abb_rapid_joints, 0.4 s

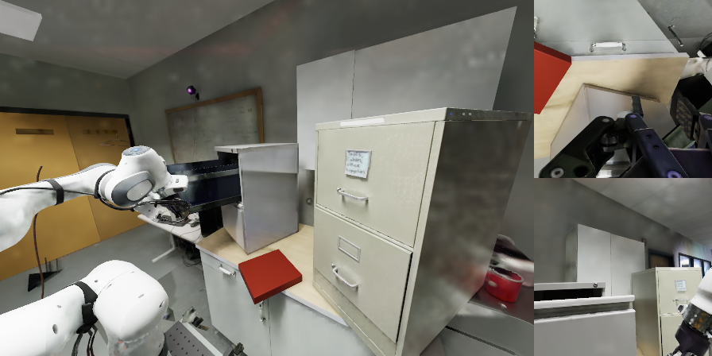R joints 3 -76 25 -163 36 116 5, 274 195 413, 43 27 -86, -10 96 26, 40. Camera -89 -497 730, 81 54 -23, 54 -84 -5
MoveAbsJ [2.8,-75.8,24.6,-163.0,35.6,116.3,4.8], vmax, fine, tool0;
g_MoveTo 39.8;

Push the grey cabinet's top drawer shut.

MoveAbsJ [5.4,-80.5,35.9,-157.1,34.7,112.3,14.6], vmax, fine, tool0;
g_MoveTo 39.5;
